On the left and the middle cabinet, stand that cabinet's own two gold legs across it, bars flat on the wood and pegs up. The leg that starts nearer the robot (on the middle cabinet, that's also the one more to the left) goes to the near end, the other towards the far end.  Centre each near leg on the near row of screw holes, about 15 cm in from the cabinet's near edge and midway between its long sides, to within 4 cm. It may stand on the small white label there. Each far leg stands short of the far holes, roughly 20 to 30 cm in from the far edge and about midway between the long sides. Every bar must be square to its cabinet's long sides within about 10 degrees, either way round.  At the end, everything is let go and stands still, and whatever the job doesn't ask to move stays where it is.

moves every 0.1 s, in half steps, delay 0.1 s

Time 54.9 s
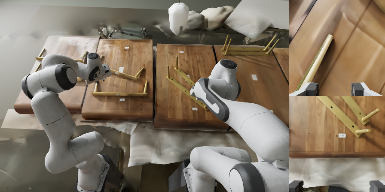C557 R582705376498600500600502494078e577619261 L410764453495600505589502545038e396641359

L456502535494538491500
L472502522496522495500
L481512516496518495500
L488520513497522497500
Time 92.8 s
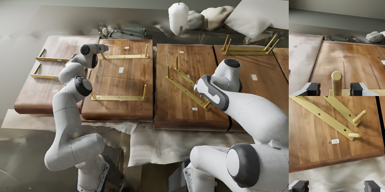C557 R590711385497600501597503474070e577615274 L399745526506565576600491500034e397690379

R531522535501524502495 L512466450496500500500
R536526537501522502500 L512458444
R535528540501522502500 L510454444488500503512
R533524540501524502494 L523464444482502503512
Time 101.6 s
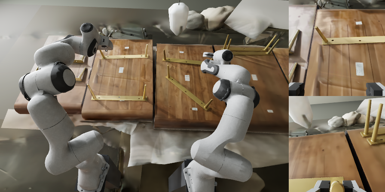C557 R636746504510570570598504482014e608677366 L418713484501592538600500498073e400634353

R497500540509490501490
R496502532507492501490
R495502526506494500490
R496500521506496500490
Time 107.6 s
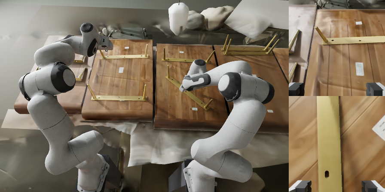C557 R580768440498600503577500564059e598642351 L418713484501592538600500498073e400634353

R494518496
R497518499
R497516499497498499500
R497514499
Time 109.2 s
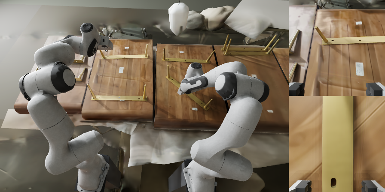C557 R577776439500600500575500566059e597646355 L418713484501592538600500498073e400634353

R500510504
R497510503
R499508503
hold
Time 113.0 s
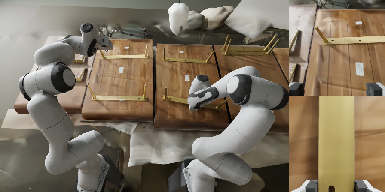C557 R582773411500600500520500598041e602633340 L418713484501592538600500498073e400634353

R500492461502476499490
R501502471503486501490
R497510488503492501490
R496514495502494499490
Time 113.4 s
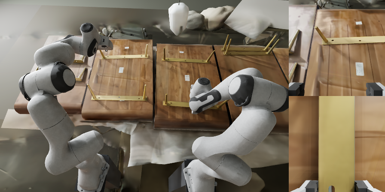C557 R583773404499600500508500600041e602632339 L418713484501592538600500498073e400634353

R495510498
R496506501
R495506504
R495506504
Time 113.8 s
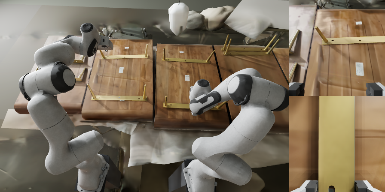C557 R583776403500600500506500600041e602634341 L418713484501592538600500498073e400634353

R495508504
R495508504
R495504504
R494500502
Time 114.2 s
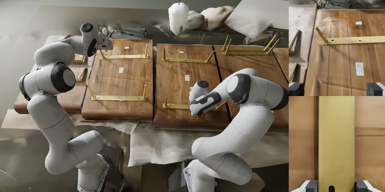C557 R583778403500600500506500600041e602635342 L418713484501592538600500498073e400634353

R494500502
R494500502
R494498502
R494498502
R494500502
R496500501
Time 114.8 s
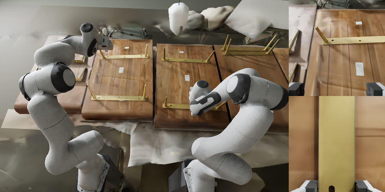C557 R582778404500600500506500600041e602635342 L418713484501592538600500498073e400634353

hold
hold
hold
R500500500500498500514
R500500500500498500514
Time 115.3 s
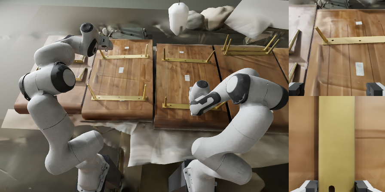C557 R582778404500600501506499600041e602635342 L418713484501592538600500498073e400634353

R500500500500500500514
R501500497498500501506
R502502495
hold
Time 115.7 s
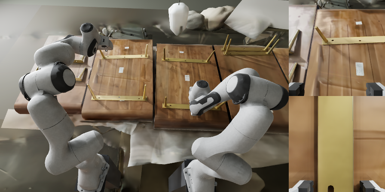C557 R582778404500600501505499600054e602635342 L418713484501592538600500498073e400634353

hold
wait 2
R500472500
R499442498
R502402488500500500508
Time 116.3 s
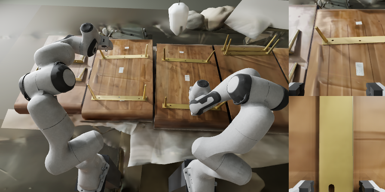C557 R582773404499600500505500600053e600631337 L418713484501592538600500498073e400634353

R502388478499500498508
R502384473500500500512
R503388475500500500508
R501432482498500501505
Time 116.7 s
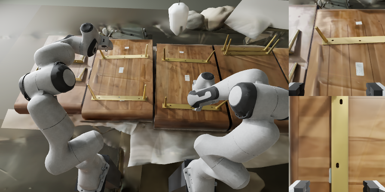C557 R582753401500600501505499600065e591620322 L418713484501592538600500498073e400634353

R500436485498500501507
R501462491499500503507
R507428486500500500505
R498430484
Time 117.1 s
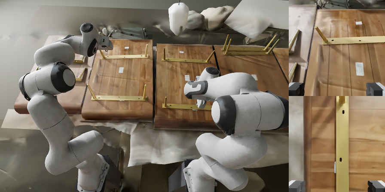C557 R583740399499600500505500600074e573615309 L418713484501592538600500498073e400634353

R499428486
R501466491
R506496498
R506506500
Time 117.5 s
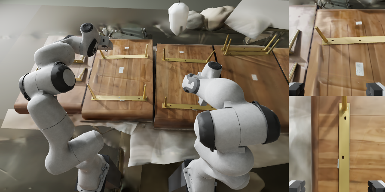C557 R582730396500600500505500600074e559615299 L418713484501592538600500498073e400634353

R504502500
hold
hold
hold
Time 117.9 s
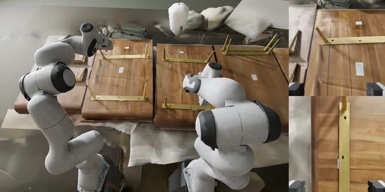C557 R582730396499600500505500600074e560615299 L418713484501592538600500498073e400634353

hold
hold
hold
hold
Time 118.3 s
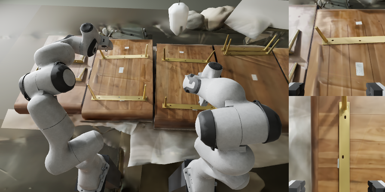C557 R583730396500600500505500600074e560615299 L418713484501592538600500498073e400634353

hold
hold
hold
hold
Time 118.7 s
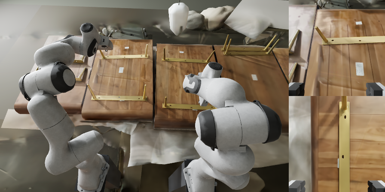C557 R583730396500600500505500600074e560615299 L418713484501592538600500498073e400634353

hold
hold
hold
hold
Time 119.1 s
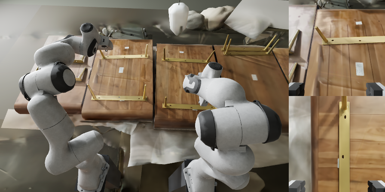C557 R583730396500600500505500600074e560615299 L418713484501592538600500498073e400634353

done
